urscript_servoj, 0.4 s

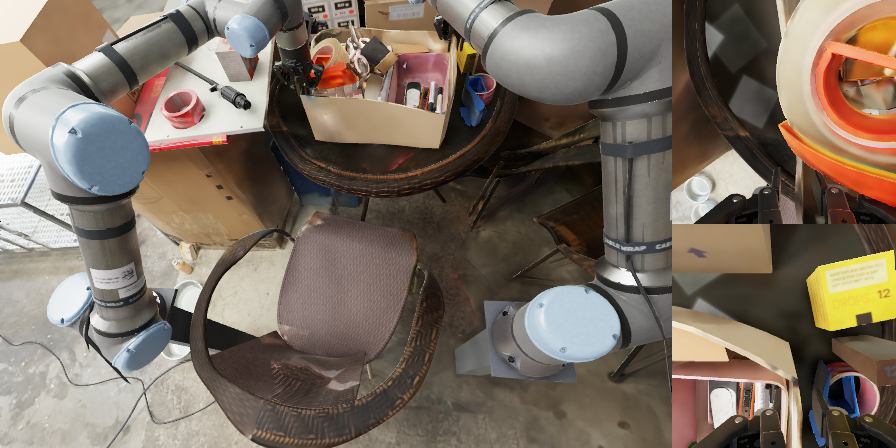R joints -72 -135 -55 -80 90 21, 788 -365 149, 0 0 -100, -6 -100 0, 31. L joints -116 -127 -65 -78 96 -18, 620 62 177, 5 9 -99, -14 -99 -10, 32. Camera -122 -203 848, 43 18 -89, 8 -98 -16
servoj([-1.2546, -2.3509, -0.9681, -1.3939, 1.5698, 0.3674]) # right
rq_move(164) # right
servoj([-2.0228, -2.2170, -1.1288, -1.3670, 1.6775, -0.3191]) # left
rq_move(163) # left

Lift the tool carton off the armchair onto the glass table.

servoj([-1.2547, -2.3372, -0.9022, -1.4731, 1.5698, 0.3673]) # right
rq_move(163) # right
servoj([-2.0276, -2.2020, -1.0625, -1.4499, 1.6773, -0.3243]) # left
rq_move(164) # left
